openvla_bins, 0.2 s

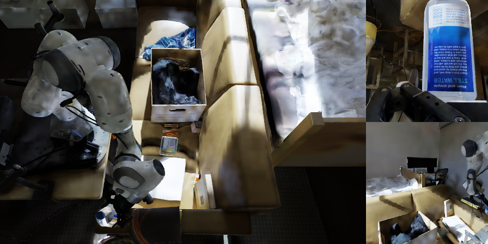R -309 394 972, -65 67 36, 56 74 -37, 88. Camera 1063, 0 -46 -89

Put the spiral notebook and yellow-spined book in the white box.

132 122 124 128 128 128 255
